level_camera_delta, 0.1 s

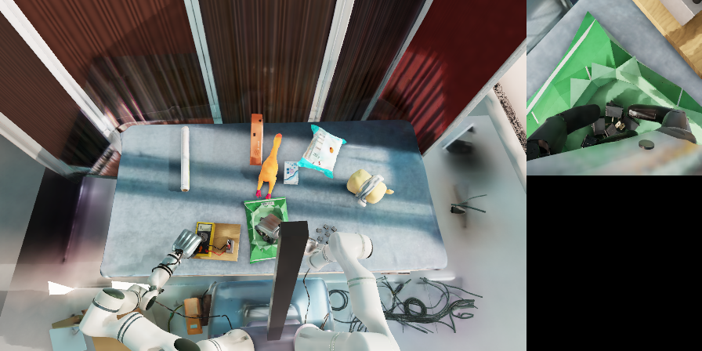R -8 1263 356, -24 94 -25, -71 0 71, 28, tips 4 96 114, -8 121 142, -16 79 91, -33 80 78, -49 78 65. L -276 1264 310, 28 96 -1, 34 -9 94, 0, tips -13 100 107, 5 104 142, 11 79 90, 26 80 78, 42 87 67. Camera 1303, -1 89 45, 100 1 0

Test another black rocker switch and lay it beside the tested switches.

R500516502500500500498i500500500 L500500500t500500500i500500500
